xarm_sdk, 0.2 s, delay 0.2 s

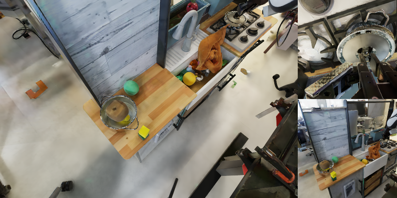R 743 -391 98, 39 -11 -92, 30 95 1, 15. Camera 508 423 616, 33 -30 -90, -67 -74 0
arm.set_servo_cartesian([743.3, -391.4, 97.6, 179.4, 23.6, 162.4])
arm.set_gripper_position(145)

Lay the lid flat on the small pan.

arm.set_servo_cartesian([750.1, -385.0, 98.9, 180.0, 23.7, 163.4])
arm.set_gripper_position(2)
